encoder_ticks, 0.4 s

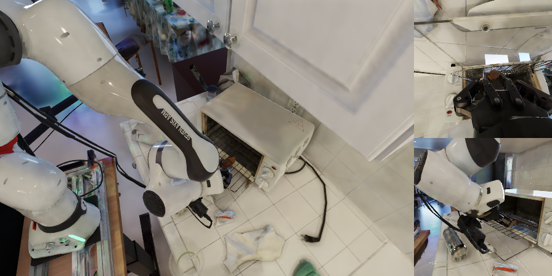R joints 49 16 -61 -148 123 129 -139, 531 -34 87, 72 39 -57, -40 91 11, 37. Camera 327 -380 755, 23 57 -79, 93 -37 0
2601,2236,1350,362,3447,3512,471,37

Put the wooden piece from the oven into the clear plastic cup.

2598,2240,1352,364,3448,3502,476,0
